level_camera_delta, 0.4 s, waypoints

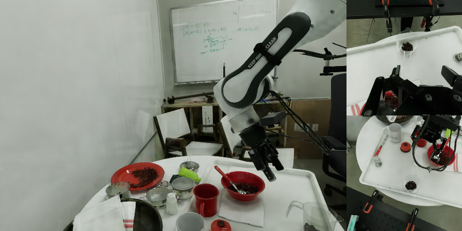R 293 343 541, 39 82 -41, -65 -7 -75, 83. Camera 520, -2 24 97, 100 7 0

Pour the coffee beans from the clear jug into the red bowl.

R503536516491500481500
